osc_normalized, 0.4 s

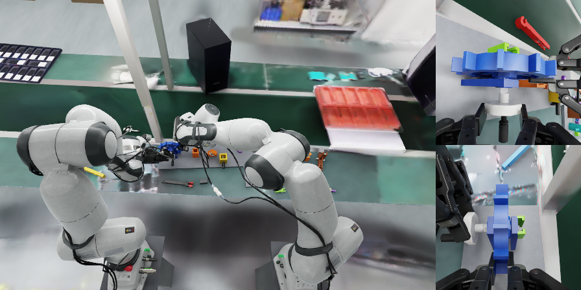R 521 204 104, -2 49 -87, 100 6 2, 17. L 460 254 88, 35 -66 -67, 5 -70 71, 46. Camera -132 6 1185, 53 0 -85, 4 -100 2

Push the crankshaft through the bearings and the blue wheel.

[-0.002, 0.005, 0.004, -0.001, -0.004, 0.001, 0.99, 0.000, 0.000, 0.000, 0.000, 0.000, 0.000, 0.85]
